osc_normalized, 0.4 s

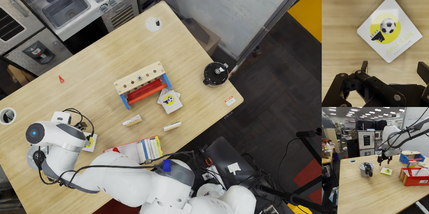R 680 289 56, 6 -1 -100, 11 99 -1, 85. Camera 368 15 1044, 14 -12 -98, -66 -75 0

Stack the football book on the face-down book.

[-0.054, 0.008, -0.244, 0.007, 0.010, 0.000, -1.00]
